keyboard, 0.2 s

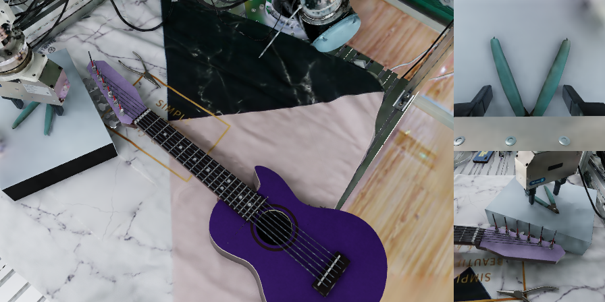R -345 682 448, 0 100 0, -99 0 16, 77. Camera 758, 5 88 47, 100 -6 0

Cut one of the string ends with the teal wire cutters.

> r1 x3
